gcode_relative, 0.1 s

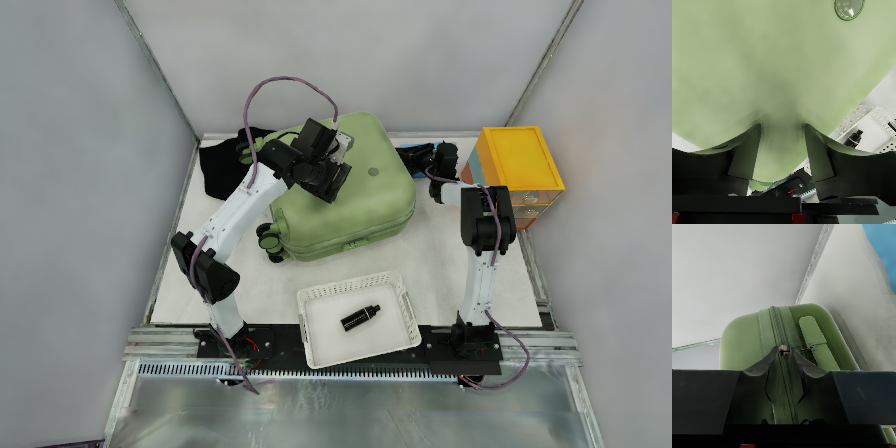R 581 -160 123, 84 50 -22, -21 -8 -98, 14. L 337 58 256, 47 -30 -83, -57 -82 -2, 58. Camera -161 2 956, 49 3 -87, 1 -100 -3

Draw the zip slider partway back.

T1 G91 G1 X-12.5 Y-3.8 Z0.0 A0.0 B0.0 C0.0 S0.0
